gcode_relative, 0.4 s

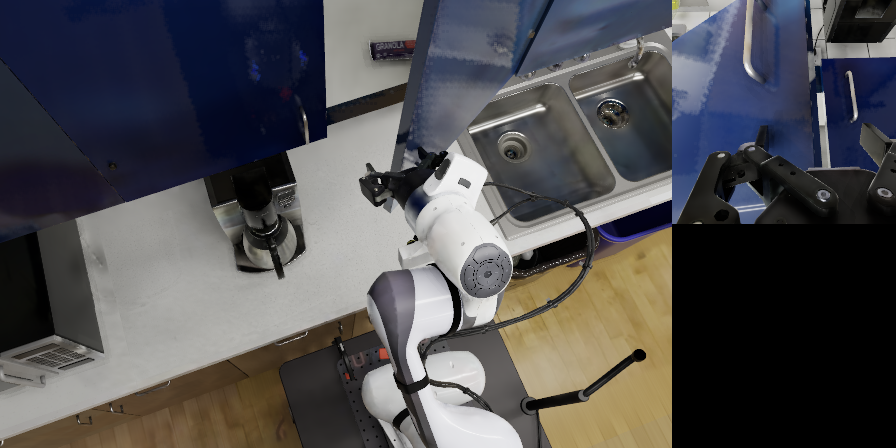R 343 -37 780, 79 -2 -62, 2 100 -2, 88. Camera -46 209 1693, 32 -12 -94, -34 -94 0

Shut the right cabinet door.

G91 G1 X44.1 Y18.6 Z-0.1 A-0.2 B0.3 C2.6 S88.0
